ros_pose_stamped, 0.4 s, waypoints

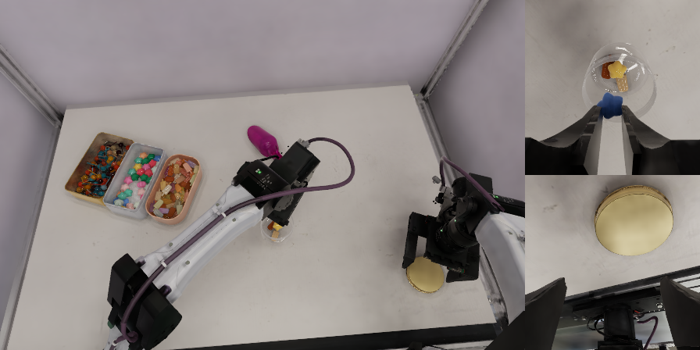R 198 -378 76, -2 0 -100, -40 -92 0, 89. L 342 -58 103, 29 -17 -94, -60 -80 -4, 19. Camera 71 -19 826, 46 -2 -89, -8 -100 -2
right_pose: {position: {x: 0.1976, y: -0.3784, z: 0.0763}, orientation: {x: 0.979, y: -0.205, z: -0.008, w: 0.001}}
right_gripper: {position: 0.0892}
left_pose: {position: {x: 0.3419, y: -0.0575, z: 0.1033}, orientation: {x: 0.933, y: -0.317, z: 0.165, w: 0.033}}
left_gripper: {position: 0.0192}

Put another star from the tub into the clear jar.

right_pose: {position: {x: 0.1978, y: -0.3786, z: 0.0762}, orientation: {x: 0.979, y: -0.204, z: -0.008, w: 0.001}}
right_gripper: {position: 0.0896}
left_pose: {position: {x: 0.3393, y: -0.0644, z: 0.0500}, orientation: {x: 0.922, y: -0.348, z: 0.156, w: 0.058}}
left_gripper: {position: 0.0000}
